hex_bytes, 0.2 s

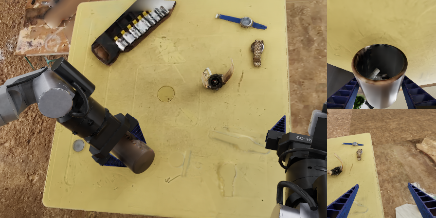R 158 691 181, 19 57 80, 97 2 -25, 103. L -259 801 158, 35 89 -29, 64 0 77, 75. Camera 857, -21 93 32, 98 22 0

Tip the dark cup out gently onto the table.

8008008008008008000007A38067F47EF6E6807701
